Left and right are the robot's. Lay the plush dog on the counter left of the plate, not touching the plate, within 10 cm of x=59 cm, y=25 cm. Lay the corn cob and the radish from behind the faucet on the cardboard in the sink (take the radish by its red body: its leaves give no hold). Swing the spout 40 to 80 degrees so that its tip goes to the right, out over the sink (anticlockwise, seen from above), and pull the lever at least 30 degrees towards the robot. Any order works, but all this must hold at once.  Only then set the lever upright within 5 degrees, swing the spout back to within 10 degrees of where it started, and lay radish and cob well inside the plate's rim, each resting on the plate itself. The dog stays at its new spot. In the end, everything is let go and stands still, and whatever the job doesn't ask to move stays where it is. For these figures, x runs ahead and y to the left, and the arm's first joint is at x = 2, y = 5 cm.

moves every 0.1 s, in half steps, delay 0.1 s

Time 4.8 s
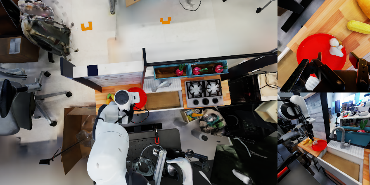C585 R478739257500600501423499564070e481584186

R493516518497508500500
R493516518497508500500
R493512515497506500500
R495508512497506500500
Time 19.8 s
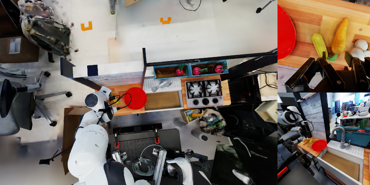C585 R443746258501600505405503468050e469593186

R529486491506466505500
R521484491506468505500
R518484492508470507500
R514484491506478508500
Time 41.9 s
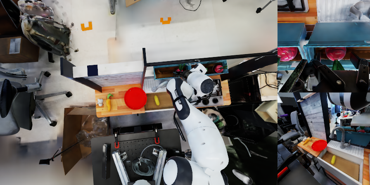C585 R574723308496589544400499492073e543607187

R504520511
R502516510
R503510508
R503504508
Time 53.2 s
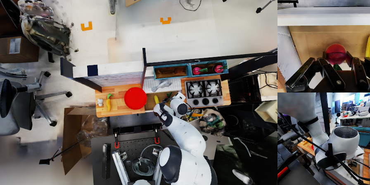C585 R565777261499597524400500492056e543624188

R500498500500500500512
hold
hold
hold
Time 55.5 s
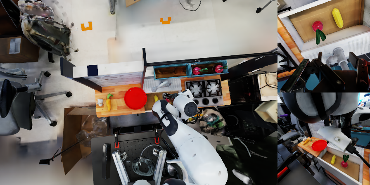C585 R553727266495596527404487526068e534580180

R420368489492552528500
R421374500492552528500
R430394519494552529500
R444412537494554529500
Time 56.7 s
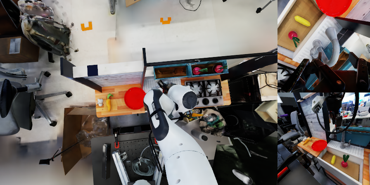C585 R537706277487595529430471565068e522569177

R493528518498506506500
R493526518499506504500
R493526518499506504500
R493528518500506506500
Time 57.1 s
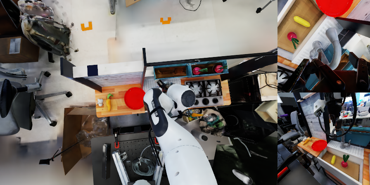C585 R537710278487595528430471565068e523572179

R494528516500506506500
R494524516500506506500
R495518515500504506500
R495512515502504504500
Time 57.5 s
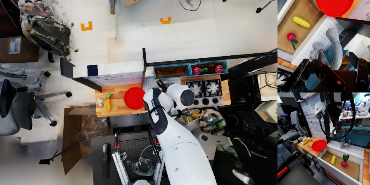C585 R536712279486595528430471566068e523573180

R494510513502504504500
R495510512502504504500
R494510510502504504500
R494510510
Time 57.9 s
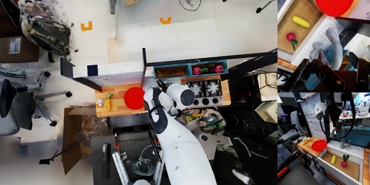C585 R537712279486595528431470566068e523574180

R493508508
R495504506
R497500503
hold
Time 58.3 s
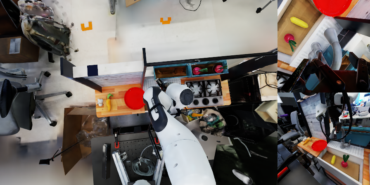C585 R536714281485595529432469567068e523575181

hold
hold
hold
hold
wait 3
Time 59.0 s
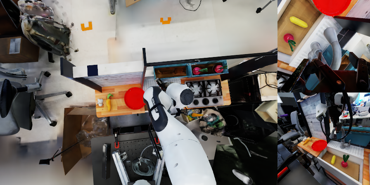C585 R536714281485595529432469567068e523575181

hold
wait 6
R504498493498496499468
R507498485498490496468
R514498478500482494471
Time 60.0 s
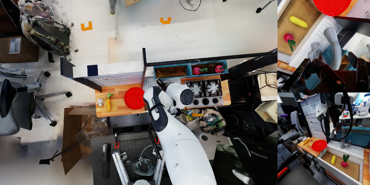C585 R536714281485594529432469566060e524575181

R519498469501474490480
R530496462501466487490
R534494461502464486500
R530494468501470487500
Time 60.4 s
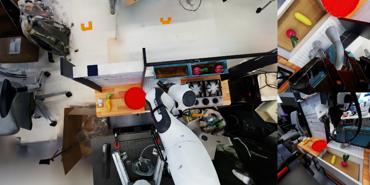C585 R539714278485595528421471555036e526575180

R528494474501474490500
R524496478501474490500
R521496481501476490500
R516498485499482492500
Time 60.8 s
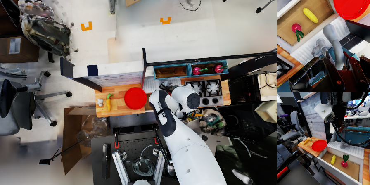C585 R543714275486595528414474544036e528574178

R515498486499484492500
R516496488499484492500
R518496489499484492500
R518496489500484494500
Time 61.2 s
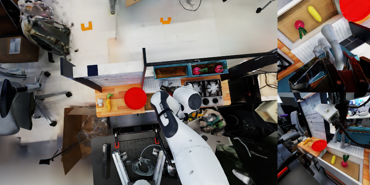C585 R545714274487595527410476538036e529574178

R516496490500486494500
R512498489498490496500
R508498491498492496500
R504498493497494497500
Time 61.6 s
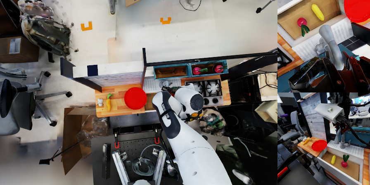C585 R547713274487595528409478534036e530574177

R501498493
R501498493
R501498493
R501498493
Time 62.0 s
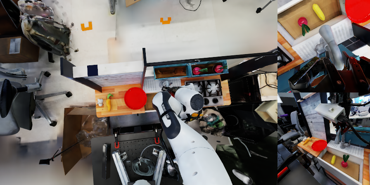C585 R548713274487595527408479532036e530574177

R501498493
R498500493
R497500495
R497500497
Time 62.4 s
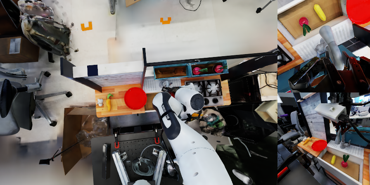C585 R548713273487596527407479531036e531573177

hold
hold
hold
hold
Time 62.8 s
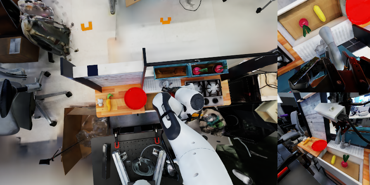C585 R548713273487596526408479532036e530573176

R500482497
R499464492
R505434488500502500500
R512412484502504501500
R541430493502514510500
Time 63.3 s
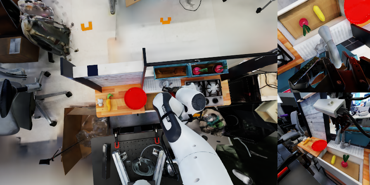C585 R548707273487596526408479532036e530570174

R565458504504526517500
R563488510504526517500
R567520526504532522500
R564540545508536528500
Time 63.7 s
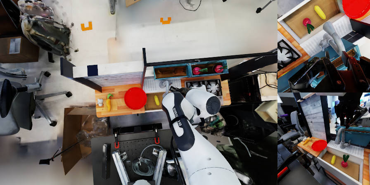C585 R557700270485595528414474543036e533567170

R545540549507528522500
R537562558509530523500
R530578563509534526500
R520572560509530523500
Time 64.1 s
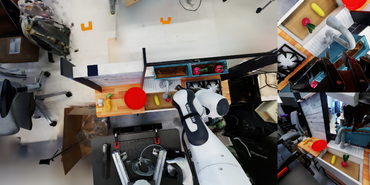C585 R563706273480592532424464555036e538572172

R516584561510530522500
R514592563510532522500
R512590563510532519500
R512596563510536519500
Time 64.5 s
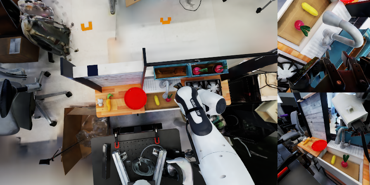C585 R563716278474589536437456563036e543582175

R511594560511536518500
R512586556511532515500
R511578549509524511500
R510568543509518505500
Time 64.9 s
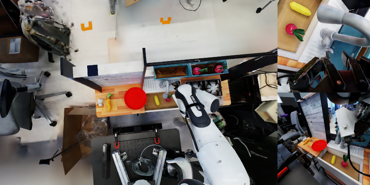C585 R562726282471587541449450570036e547591178

R508558539507514501500
R508552536507512501500
R509546532506510500500
R510538528506508500500
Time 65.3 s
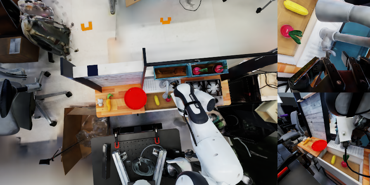C585 R561731284470586542451448570036e548596180

R510538525505508497500
R507538525505508497500
R506540524505508497500
R504540522504508495500
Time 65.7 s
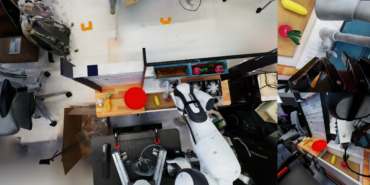C585 R561733285470585543452448571036e549599181

R507536522504506495500
R509532521504506495500
R513528519504506495500
R512526516504506495500
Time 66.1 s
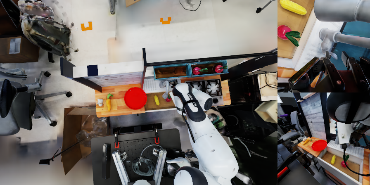C585 R560734286470585543453447571036e549601181

R512526516504506495500
R511526515504506495500
R509524514504506495500
R508520509
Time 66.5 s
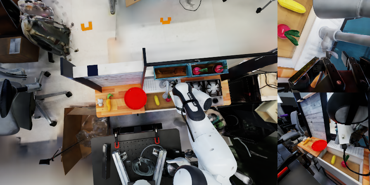C585 R561736287471585544454447571036e548602182

R506510505
R506502502
R506496500
R503494497
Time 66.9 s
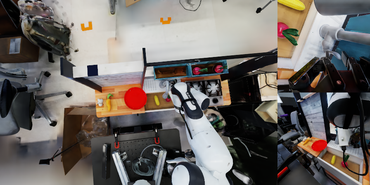C585 R562738288473585546454447571036e548605183

R500496497
R497496495
R497498495
R497498495
R497498495
R497496495
R497496495
R497496495
R498496496
R498496496
R498496496
R497498495
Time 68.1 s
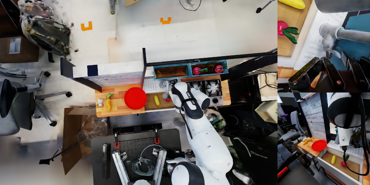C585 R562738288473585546454447571036e548604183

R498498496
hold
hold
hold
